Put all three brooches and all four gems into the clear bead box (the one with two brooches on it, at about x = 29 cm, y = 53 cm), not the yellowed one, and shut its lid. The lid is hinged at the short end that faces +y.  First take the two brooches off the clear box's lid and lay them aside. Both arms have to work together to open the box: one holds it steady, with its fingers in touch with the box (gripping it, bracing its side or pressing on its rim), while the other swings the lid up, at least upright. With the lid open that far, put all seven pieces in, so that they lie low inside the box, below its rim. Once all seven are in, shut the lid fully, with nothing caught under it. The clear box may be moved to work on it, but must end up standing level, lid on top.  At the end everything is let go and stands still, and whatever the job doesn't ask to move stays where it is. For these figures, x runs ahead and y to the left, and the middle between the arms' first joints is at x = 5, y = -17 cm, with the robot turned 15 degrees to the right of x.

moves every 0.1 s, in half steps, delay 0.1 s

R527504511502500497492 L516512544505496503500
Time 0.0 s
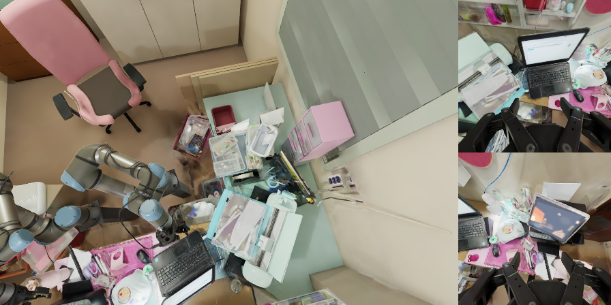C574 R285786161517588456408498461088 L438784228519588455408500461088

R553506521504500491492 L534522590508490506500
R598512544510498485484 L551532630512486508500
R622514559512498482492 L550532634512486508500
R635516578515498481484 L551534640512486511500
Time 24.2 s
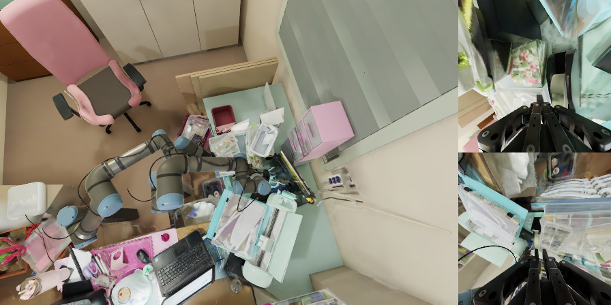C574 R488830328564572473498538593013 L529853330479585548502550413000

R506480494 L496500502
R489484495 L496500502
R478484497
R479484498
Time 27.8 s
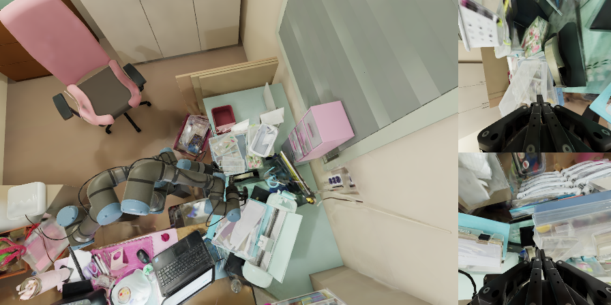C574 R490851323567574502498500600002 L503842316498564577502577436000

R499508497
R498508499
R498506499
R498506499
R498508499
R498506499
R498506499
R498506499
R495504504500506500498 L493500503500508500500
R489502509500514500498 L487500506500514500500
R489502509499512502498 L484504523500512500500
R492502509 L490506537
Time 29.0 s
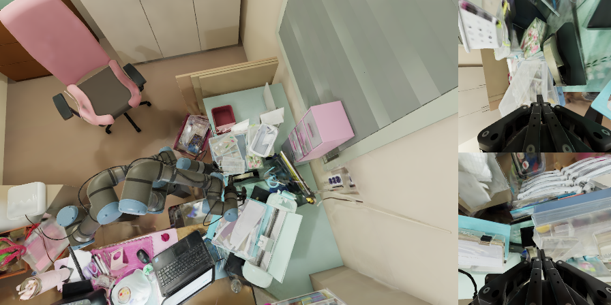C574 R489851323567574497504500600002 L502843317503564576498577436000

R497500505 L493506550
R498500503 L493504553
R498500503 L503478538
R499500504 L514456519
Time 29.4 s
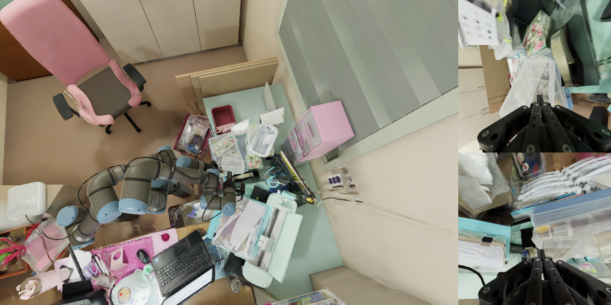C574 R489851324567574497504501600002 L501843326503564576497576436000

L534442503
L545450501
L558460500
L560468499
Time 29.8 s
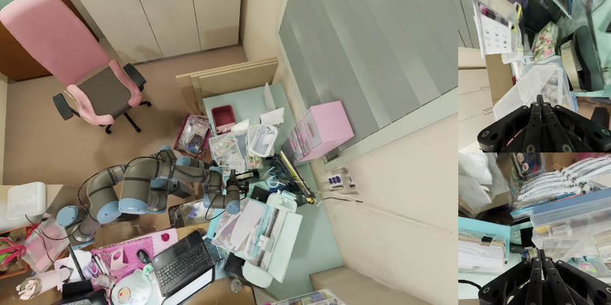C574 R489851324567575497504500600002 L509834326503564576498576436000

L562472501
L560472499
L558474500
L553478499
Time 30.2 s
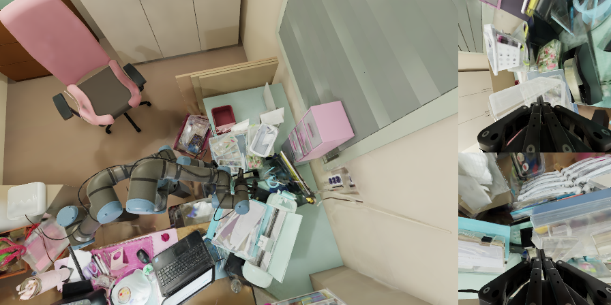C574 R489851324567575497504500600002 L520829326503564576498576436000

L543490500
L538498501
L521504502
L509502501
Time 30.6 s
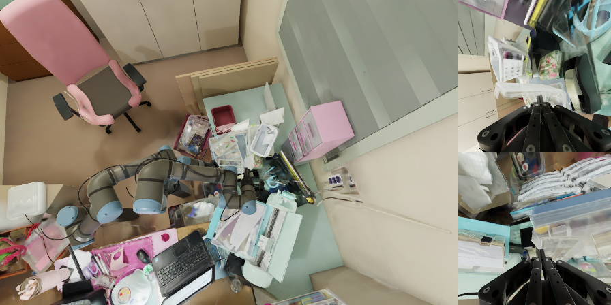C574 R489851324567575497504501600002 L528827325503564576498576436000

hold
hold
R498500499500500500521
R498500499500500500521
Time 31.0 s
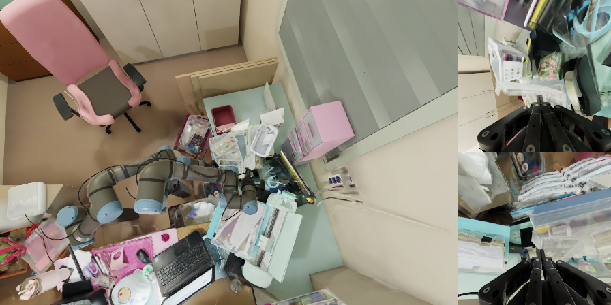C574 R489851324567575497504500600003 L528827325503564576498577436000

R490492501500500500520
R486478500501500498506
R468456501
R457436500
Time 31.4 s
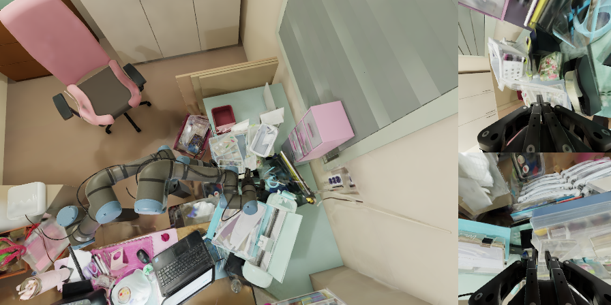C574 R486850324566575498503501600023 L528828326503564577498577436000

R415426498480486508500
R382426496457470517500
R359426492442456522500
R361426492445454518500
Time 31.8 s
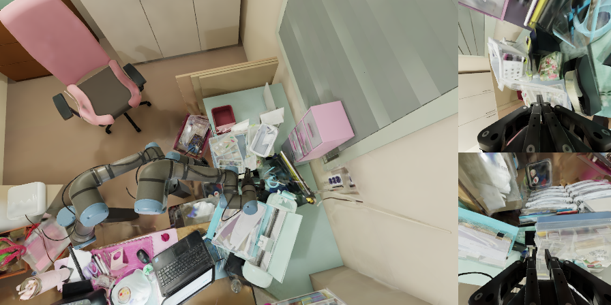C574 R467838324560579491487521597023 L528828326503564577498577436000

R361428489450454517500
R361428492452452514500
R361430489458450513500
R361430489461448512500
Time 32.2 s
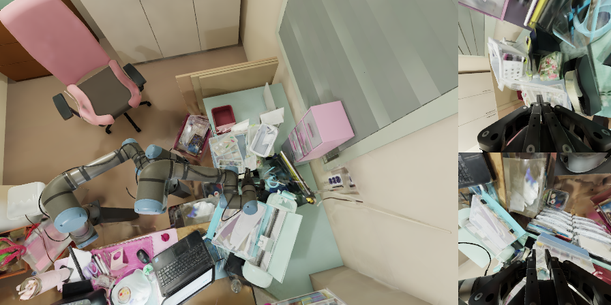C574 R441827323556581483456546577023 L528828326503564577498577436000

R360432483465446513500
R359434481469444513500
R360438469474444514500
R360444462478444514500
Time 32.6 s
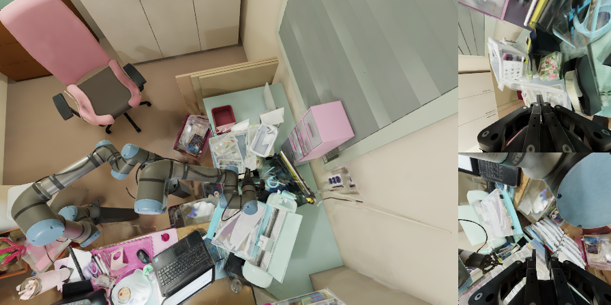C574 R415816319554583486429553546023 L528828326503564577498577436000

R363450450483446515500
R364454441487446516500
R371460424490448515500
R376464415494450513500
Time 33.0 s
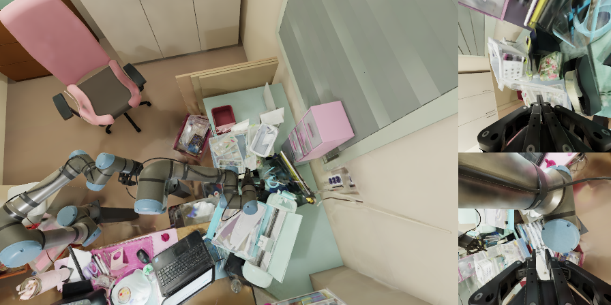C574 R390808309548588495413548513023 L528828326503564577498577436000

R387472399498454511500 L480500501
R395476391499458509500 L458500501499502502500
R405482379498464506500 L428502503478516512500
R413482375498470503500 L414504503458530523500
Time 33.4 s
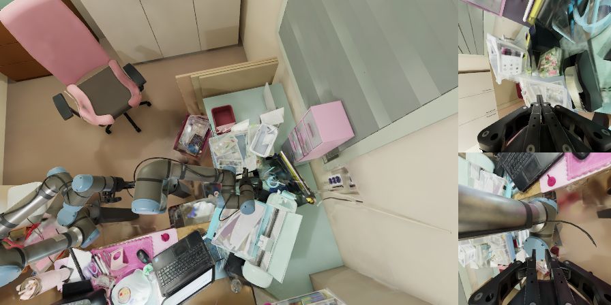C574 R370804290542591506410542487023 L521828326503567575494575434000

R423486367497478501500 L412508506443544532500
R428486363498482499500 L421508507439550534500
R434488360495488497500 L438510521445560533514
R436486359494490498500 L448510531450566529509
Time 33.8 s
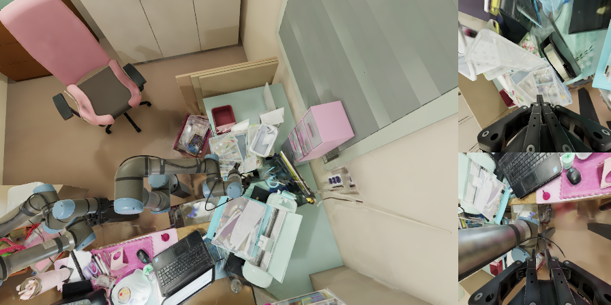C574 R357801265541591510413542475023 L506830328504590543458541419001

R448488384492496497500 L463514548459574526520
R460488408494498498500 L472514556462578521508
R479492455 L480516563466580518523
R490496479 L482514563467580517513
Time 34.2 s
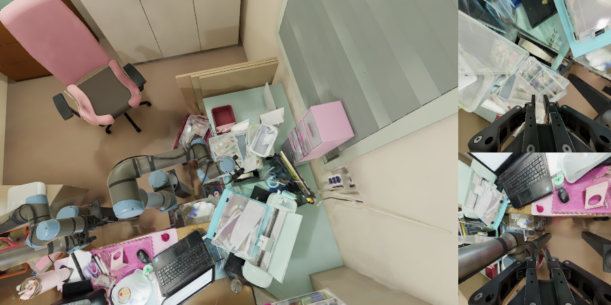C574 R349800248541591507413541471023 L500833337505598517419513443021

R498496499 L487510556471572514520
L489508548476562511509
L494504527487534506507
L499500512496514502500
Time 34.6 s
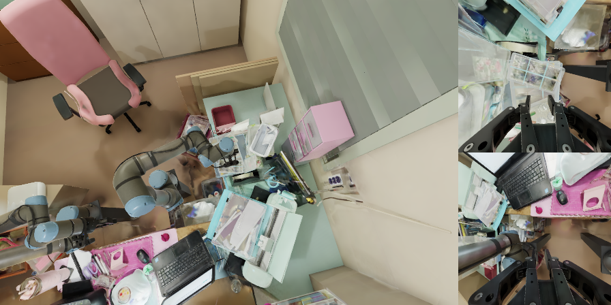C574 R349800248541591507414541471023 L497836346500600500402500478042

hold
hold
hold
hold
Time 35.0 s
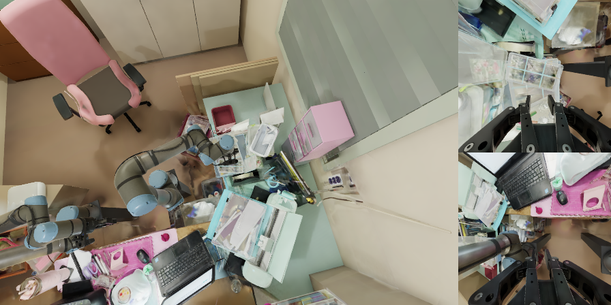C574 R349800248541591507414542472023 L498835346500600500403500478041

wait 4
L499504512500516500500
L498508525500534500500
L497516551500568500494
L496522567499590502494
L497528577499606502489
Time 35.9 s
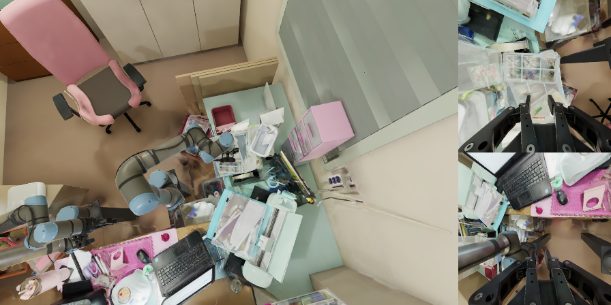C574 R349800248541591507414542472023 L498837352500600501400500506038

L497526577499606502495
L498520561498584499494
L498514547500562500500
L499508523500528500500
